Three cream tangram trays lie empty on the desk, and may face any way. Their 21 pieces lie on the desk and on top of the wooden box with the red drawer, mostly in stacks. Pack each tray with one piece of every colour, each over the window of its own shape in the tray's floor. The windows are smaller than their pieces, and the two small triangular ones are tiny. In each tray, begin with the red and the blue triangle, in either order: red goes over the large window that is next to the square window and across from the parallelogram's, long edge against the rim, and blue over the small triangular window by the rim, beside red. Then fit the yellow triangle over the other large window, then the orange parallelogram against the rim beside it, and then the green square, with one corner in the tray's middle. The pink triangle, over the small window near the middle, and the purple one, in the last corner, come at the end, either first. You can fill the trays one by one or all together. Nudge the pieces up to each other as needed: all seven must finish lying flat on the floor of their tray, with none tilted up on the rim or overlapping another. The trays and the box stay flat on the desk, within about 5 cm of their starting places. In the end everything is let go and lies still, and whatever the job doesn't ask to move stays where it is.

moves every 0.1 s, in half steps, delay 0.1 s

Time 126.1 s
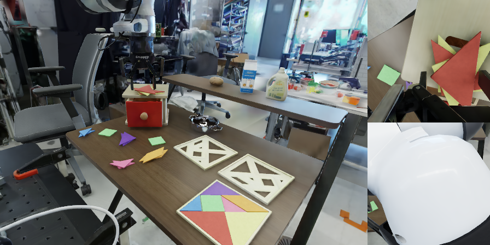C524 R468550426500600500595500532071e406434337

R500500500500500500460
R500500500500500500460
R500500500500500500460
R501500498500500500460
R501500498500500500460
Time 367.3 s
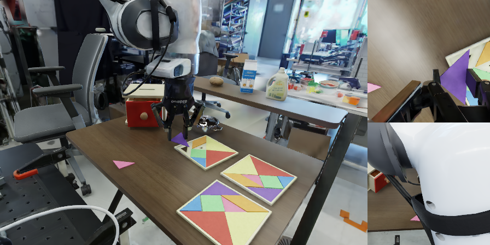C524 R499571379499600500598501518041e421432332

R530526517501552498490
R523526512501532498490
R518524508502520501490
R517520505502512501490
R517518505502508501490
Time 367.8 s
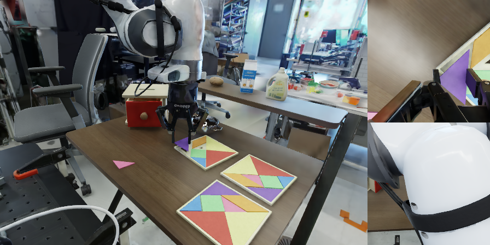C524 R502574381500600499600500494041e421437336

R517514505504508502490
R517510505504506502490
R517508505504506500490
R517506505504506500490
R517506505504506500490
R517506505504506500490
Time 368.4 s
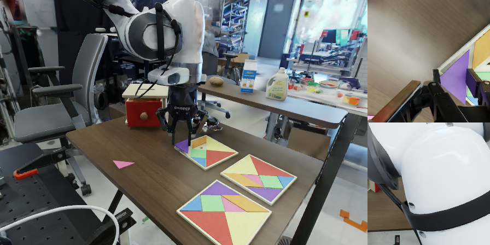C524 R502576381500600499600500493041e421438336

R515506505
R513504501
R508504501
R504502502
hold
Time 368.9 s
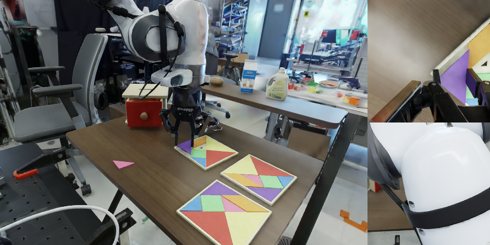C524 R504576381500600500599500490041e422440337

R497500503
R497500503
R497500503
hold
hold
hold
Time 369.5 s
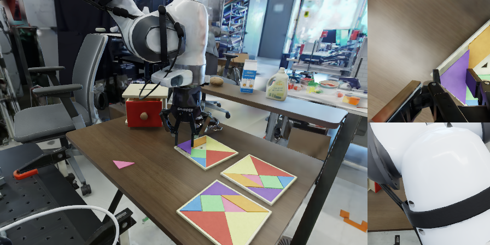C524 R504577382500600500600500490041e422440337

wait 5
R499502502500502500490
R500508504500506500490
R500510504
R501512503
R504510502
R504510502
R504508502
